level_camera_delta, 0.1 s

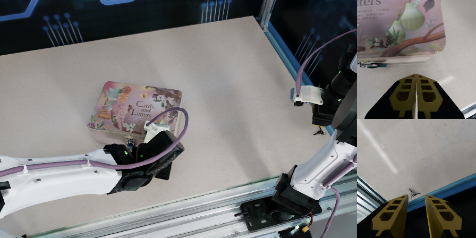R 406 633 421, 0 100 6, 23 -6 97, 31. L -59 655 298, 11 82 55, 98 0 -20, 0. Camera 702, 0 84 54, 100 0 0

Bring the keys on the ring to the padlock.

R509502486492496497499 L499502499499500501500
